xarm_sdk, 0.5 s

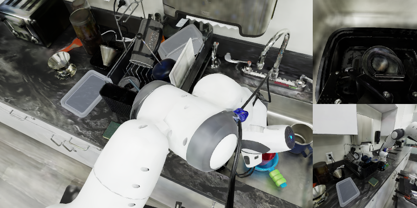R 489 -187 33, 11 66 -74, 99 -17 0, 88. Camera 50 -221 1046, 48 26 -83, 27 -95 -14
arm.set_servo_cartesian([488.5, -187.2, 32.8, -179.6, -42.2, 79.9])
arm.set_gripper_position(850)

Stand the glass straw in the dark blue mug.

arm.set_servo_cartesian([467.5, -188.6, 181.2, -178.3, -35.3, 78.7])
arm.set_gripper_position(696)
